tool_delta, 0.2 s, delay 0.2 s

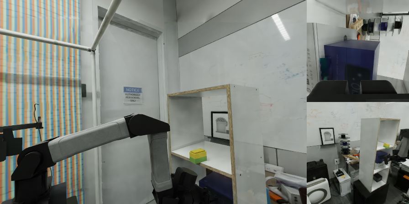R 231 381 515, 70 35 62, 27 -94 23, 0. Camera 236, 0 -4 100, 100 4 0

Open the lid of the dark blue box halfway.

R493523508494499497500
